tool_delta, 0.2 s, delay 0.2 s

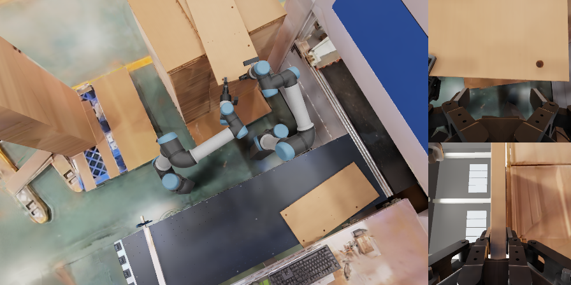R 75 1460 723, 0 1 100, -1 100 -1, 18. L 219 1399 725, -12 94 32, 93 -1 36, 85. Camera 1941, 0 98 20, 100 0 0

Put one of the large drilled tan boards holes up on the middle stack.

R499497503500499499482 L500500500500500500501
